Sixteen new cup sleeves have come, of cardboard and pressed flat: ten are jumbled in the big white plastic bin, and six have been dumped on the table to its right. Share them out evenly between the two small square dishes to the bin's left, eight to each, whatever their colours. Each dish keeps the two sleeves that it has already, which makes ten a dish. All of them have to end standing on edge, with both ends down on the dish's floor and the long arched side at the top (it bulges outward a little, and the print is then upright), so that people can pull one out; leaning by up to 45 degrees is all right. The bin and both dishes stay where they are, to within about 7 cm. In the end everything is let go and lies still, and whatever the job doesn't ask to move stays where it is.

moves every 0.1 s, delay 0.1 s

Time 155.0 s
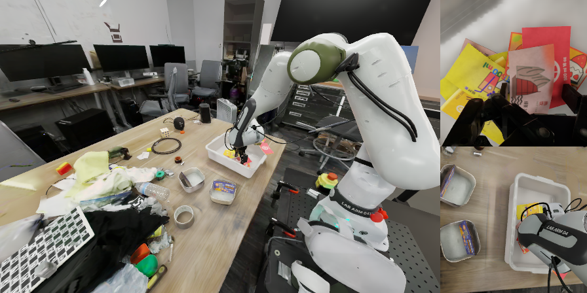C536 R536664433499600505538505408074e570508371

R499499503
hold
hold
hold
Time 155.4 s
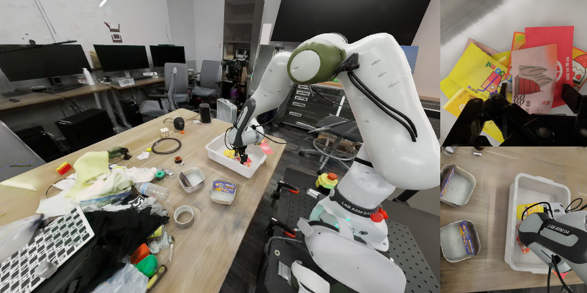C536 R535663434498600505539506408074e570508371

hold
hold
hold
hold
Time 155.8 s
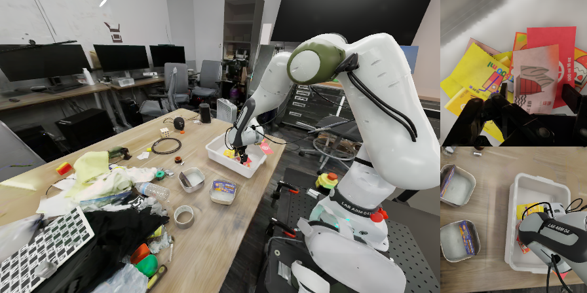C536 R535664434497600506539506408073e569508371

hold
R501500498500500500492
R501501498500500500492
R501501498500500500485
R502501498500500500491
R502500498500500500483
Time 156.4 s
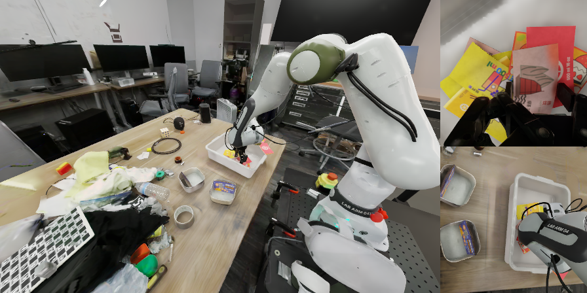C536 R535664434497600506539506408058e569508371

R502501498500500500488
R502497499500501500488
R502493499500501500488
R503477499500509500490
R504461500500518500490
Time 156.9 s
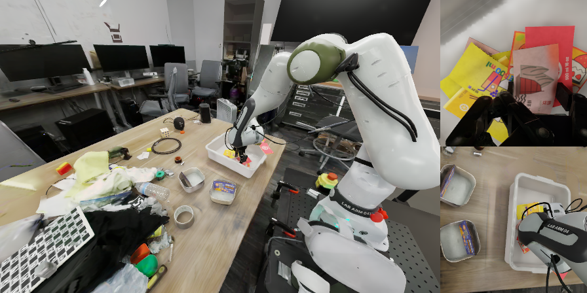C536 R536662435497600507536507407058e570506368

R506436499498535499490
R508417494496549500490
R519414492495562501490
R532419491495569501490
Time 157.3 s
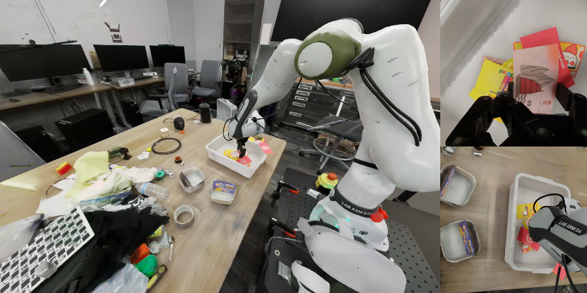C536 R536645438500600508497508400058e572500361

R558444493494573501490
R577465496494575501490
R590486499494574501490
R592497500495572502490
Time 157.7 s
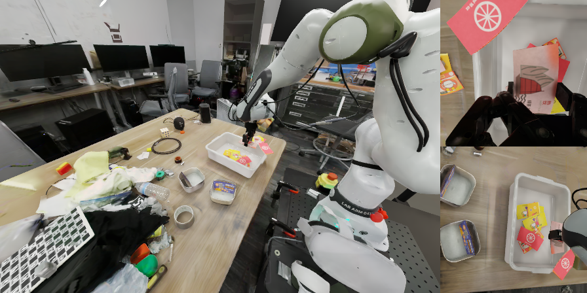C536 R559632442502600504423504436058e579490354

R575506498496560502490
R558512496496550503490
R533516495497533502490
R517519496498520501490
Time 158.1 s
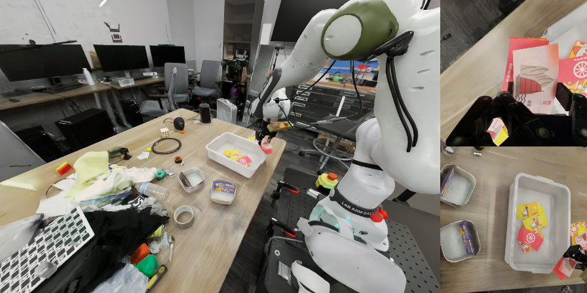C536 R577635442499600501403500477058e582490357

R506517497499511500490
R501515498499506499490
R500510499499504499490
R500505501499503499490
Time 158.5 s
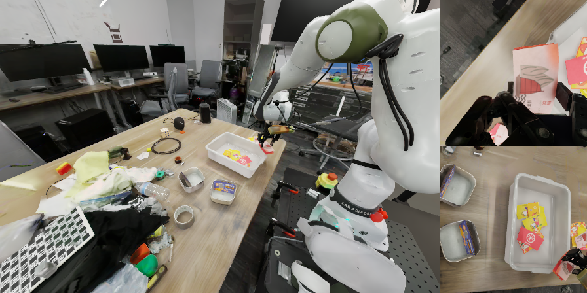C536 R578639441499600500402499482058e581491358

R500502502500503499490
R500500503500503499490
R499500503
R499501502
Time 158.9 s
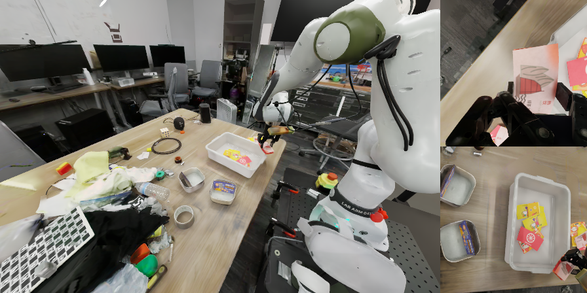C536 R578639441500600500401500483058e580492359

hold
hold
hold
hold
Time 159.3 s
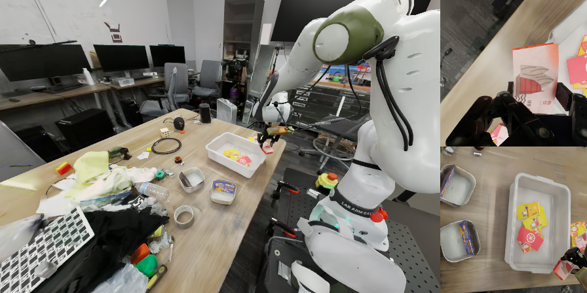C536 R578639442500600501401500485058e580492359

hold
hold
hold
hold
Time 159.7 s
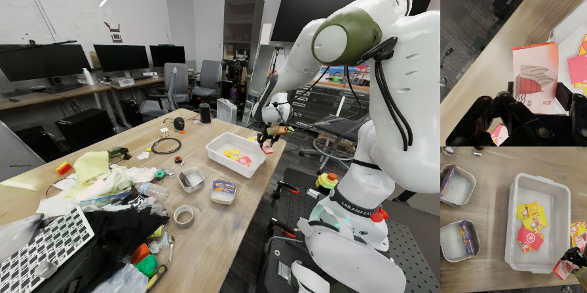C536 R578639442501600501401501485058e580492359

hold
hold
hold
R500499499500500501516
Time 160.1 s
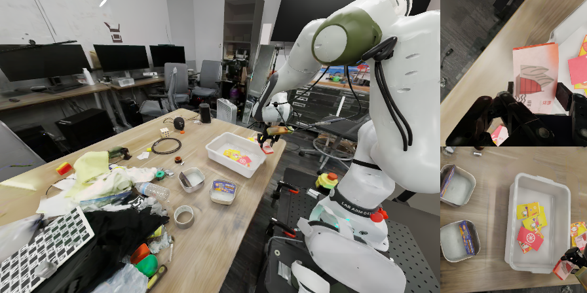C536 R578639442501600500401501484058e580492359

R500498499500500501516
R499494499500501501516
R497490499500501501507
R486484496500510501500
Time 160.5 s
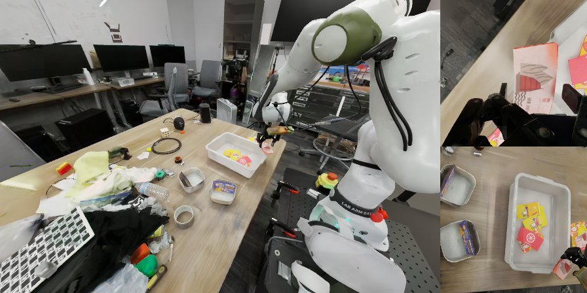C536 R578639442501600500401501486074e580492358

R475478493500519501500
R455479486500534501500
R440483481500546501500
R433498479500555500500
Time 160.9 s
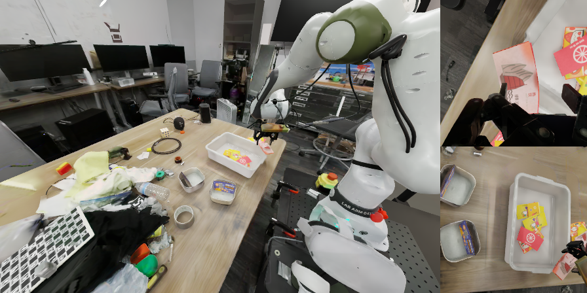C536 R565634438499600499402500522074e577492353

R432512480500560499500
R444527486501557498500
R456537493501553497500
R471537498501540497500
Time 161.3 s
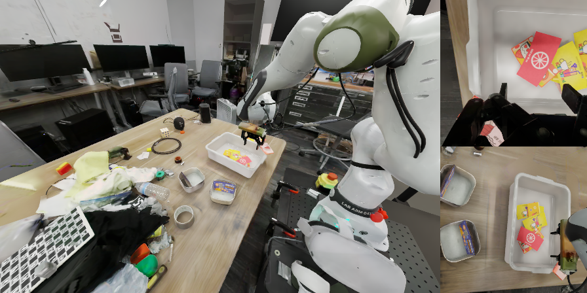C536 R548637432498600498426500567074e570495347

R482531502501530498500
R490520504502518499500
R494510505501510500500
R496503504501505501500
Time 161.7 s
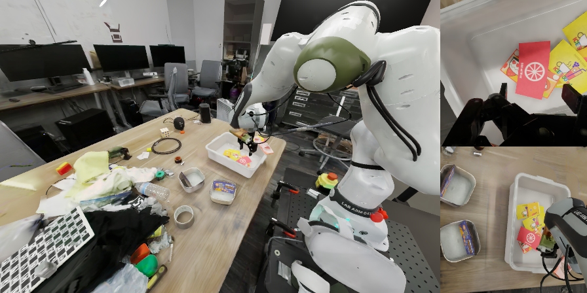C536 R544645431501600499443502582074e562502346

R496500503501503501500
R497500502
R498500502
hold
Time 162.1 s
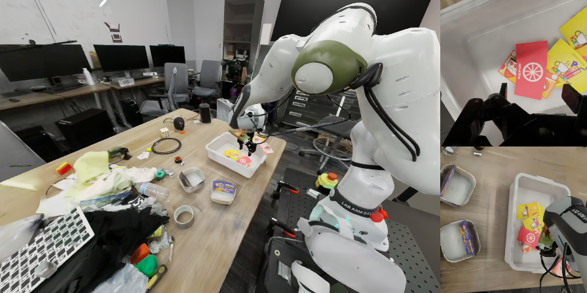C536 R543645432500600499445501584074e562503346

hold
hold
hold
hold
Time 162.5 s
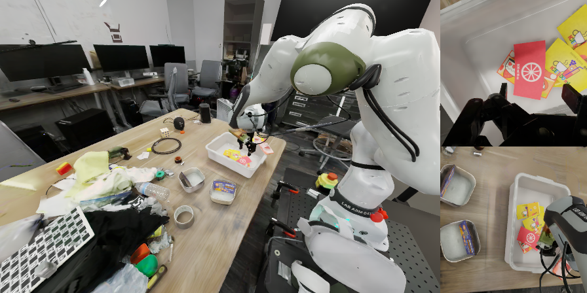C536 R543645432500600500446500584074e561504346

hold
hold
hold
hold
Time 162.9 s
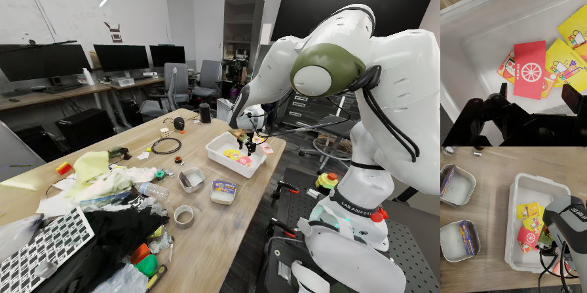C536 R543645432501600500446500584074e561504345

hold
hold
hold
R500505499
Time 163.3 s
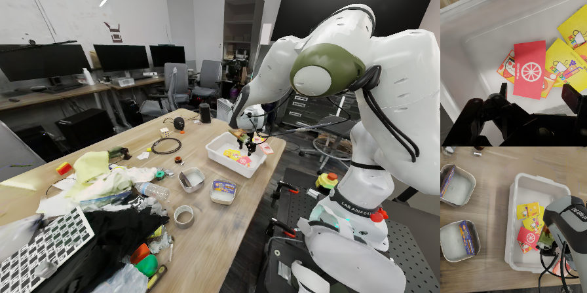C536 R543645432501600500445500584074e561504345

R500509499501500501500
R500521499502500502500
R499532500504500503500
R501542502505500502500
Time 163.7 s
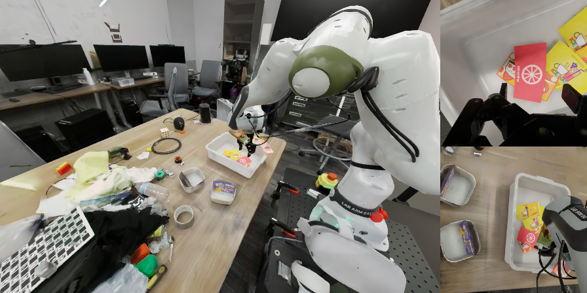C536 R543650431497600501445498584074e559507347

R502546504506500502500
R501541505505500501500
R499533507505500501500
R497521508504500501500
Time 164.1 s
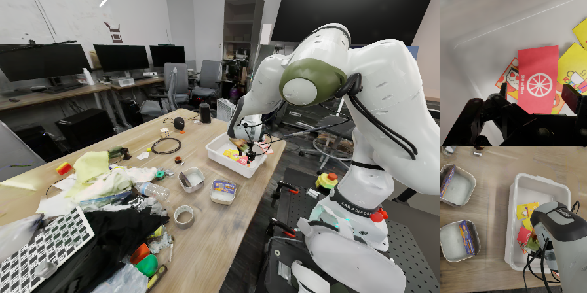C536 R544661430497600503445495584074e556512350

R496512508503500501500
R496505507
R497502506
R497501505
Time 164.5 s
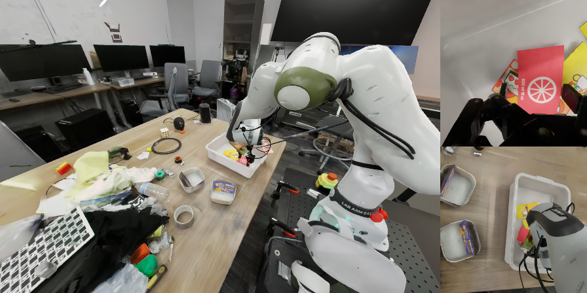C536 R543664431496600504445494584074e555515352

R498501504
R498501504
R498501504
R499501503
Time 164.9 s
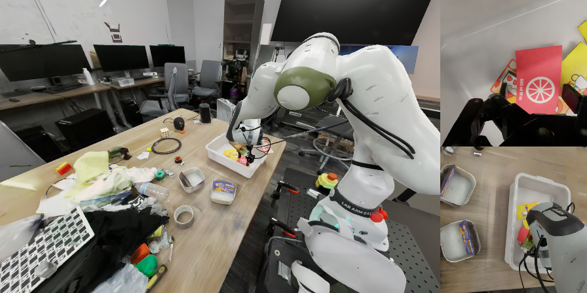C536 R543664432496600505445493583074e555515352

R499500502
hold
hold
R499498499
